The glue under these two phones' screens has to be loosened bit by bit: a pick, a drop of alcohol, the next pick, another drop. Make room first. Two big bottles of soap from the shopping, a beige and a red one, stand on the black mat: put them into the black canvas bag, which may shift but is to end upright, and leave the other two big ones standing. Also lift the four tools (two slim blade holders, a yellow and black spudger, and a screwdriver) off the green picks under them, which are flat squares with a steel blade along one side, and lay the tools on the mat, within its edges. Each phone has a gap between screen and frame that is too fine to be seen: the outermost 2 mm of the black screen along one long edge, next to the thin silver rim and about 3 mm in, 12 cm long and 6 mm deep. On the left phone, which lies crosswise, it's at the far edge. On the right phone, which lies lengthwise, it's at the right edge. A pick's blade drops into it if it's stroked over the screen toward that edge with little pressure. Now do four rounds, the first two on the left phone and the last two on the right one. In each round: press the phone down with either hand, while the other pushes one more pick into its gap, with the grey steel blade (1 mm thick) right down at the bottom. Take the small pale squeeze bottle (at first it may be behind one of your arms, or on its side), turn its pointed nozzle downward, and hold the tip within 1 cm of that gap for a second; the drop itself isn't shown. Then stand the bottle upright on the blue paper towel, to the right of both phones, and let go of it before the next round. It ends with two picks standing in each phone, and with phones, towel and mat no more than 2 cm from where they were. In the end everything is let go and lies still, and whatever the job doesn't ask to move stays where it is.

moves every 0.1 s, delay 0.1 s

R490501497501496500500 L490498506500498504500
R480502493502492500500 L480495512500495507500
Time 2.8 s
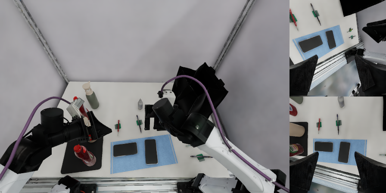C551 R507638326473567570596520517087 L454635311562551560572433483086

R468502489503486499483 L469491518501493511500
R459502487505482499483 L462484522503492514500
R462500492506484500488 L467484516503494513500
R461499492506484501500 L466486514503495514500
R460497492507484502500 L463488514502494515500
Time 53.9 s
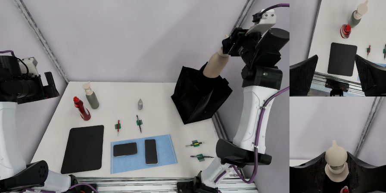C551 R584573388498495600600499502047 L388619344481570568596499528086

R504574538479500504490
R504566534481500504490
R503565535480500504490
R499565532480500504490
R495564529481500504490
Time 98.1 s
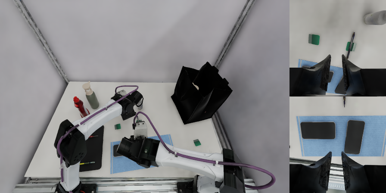C551 R490677306491579560599501514024 L471684357483586549590493544024

R502501501
hold
L498502498
R498500500 L498502498
R498500500 L498502498
R498500500 L498502498
R498500500 L498502498
R498500500 L498502498
R498500500 L498502498
R498500500 L498502498
R498500500 L498502498
R498500500 L498502498
R498500500 L499501498
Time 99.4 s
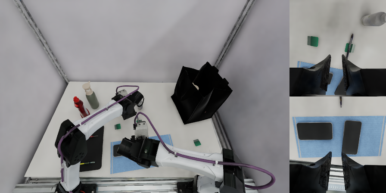C551 R492677307493579561599498513024 L471684358483585550590492543024

R498500500
R498500500
R498499500
R510499501500505501500 L512507503500504501500
R521500501500511501500 L525515506501508503500
R532500502500516501500 L536522509502512505500
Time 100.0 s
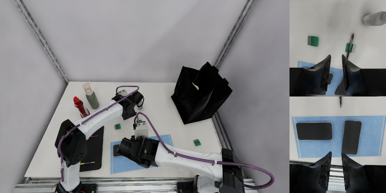C551 R492677307494579561599498512024 L471685358483585550590494543024

R544501501501520500500 L544526513505514505500
R553501500501523498500 L545523517507514504500
R548501499502520498500 L536513519509510502500
R550502499502522497500 L527513519509507500500
R554504499502523497500 L519515517508504499500
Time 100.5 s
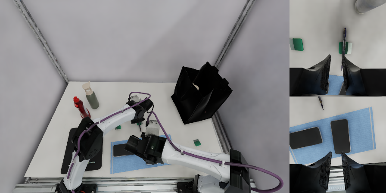C551 R503677309506580560599500490024 L482699358483585550596502529024

R548504499501520497500 L514511514507503498500
R551503498502521497500 L510509510505502499500
R552502498502522496500 L507507506504502500500
R546503497501519496500 L506503505503501500500
R550503497501521495500 L505502504503501500500
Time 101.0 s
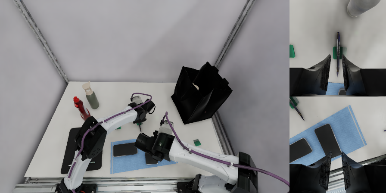C551 R517678310521579557594500465024 L485703361485583554596500527024

R553503495501522495500 L505502503
R546504494501518495500 L505502503
R550503493502520495500 L504502502
R551503493502521495500 L503502501
R545503493501517495500
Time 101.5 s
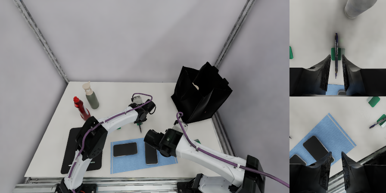C551 R531678311535579551582500443024 L486703362485582555596499526024

R549503492501520494500
R550504491501521494500
R542505490500517494500
R546507489500519494500
R546507488500520494500
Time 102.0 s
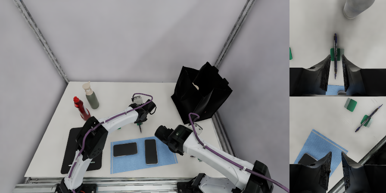C551 R545679312548577541565500424024 L486703362485581556597499526024

R552512487500524494500
R556514487500527493500
R553518486500526493500
R551520487501526494500
R548524488502525494500
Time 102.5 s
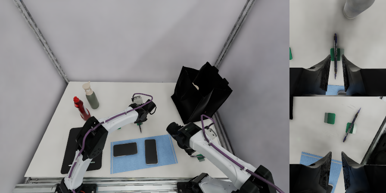C551 R562684310561576523537498407024 L486703362485581556597499526024

R544525490503524495500
R532520492503517496500
R526520493502513496500
R521521493501510496500
R521522491500510496500
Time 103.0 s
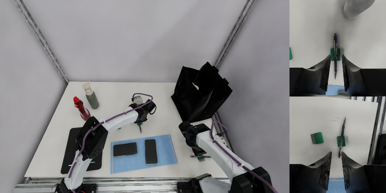C551 R576691309567574507510500400024 L486703362485581556597499526024

R519520491500509496500
R513513493500506496500
R509513494500503496500
R507513493499501497500
R507514491499501497500
